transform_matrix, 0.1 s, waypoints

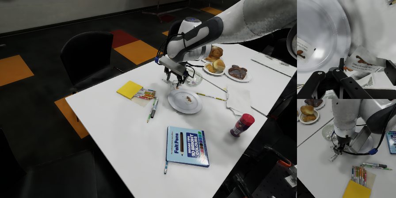R 716 -26 47, 5 0 -100, 98 22 5, 69. Camera 256 525 603, 54 -45 -71, -57 -82 9
matrix: -0.216 0.975 0.047 0.716 0.976 0.216 0.002 -0.026 -0.009 0.047 -0.999 0.047; gripper: 0.069

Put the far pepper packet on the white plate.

matrix: -0.231 0.970 0.072 0.661 0.973 0.231 0.011 -0.008 -0.006 0.072 -0.997 0.058; gripper: 0.029
